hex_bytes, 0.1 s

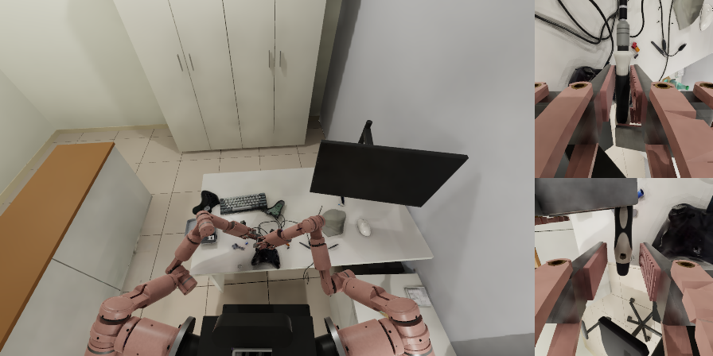R -58 1056 438, -64 77 6, 76 64 -7, 30. L -67 1059 486, 65 76 7, 76 -65 -7, 15. Camera 1205, -1 77 64, 100 1 0

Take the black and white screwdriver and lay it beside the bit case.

7FF8067AA8008008009CC800800800800800800F2C
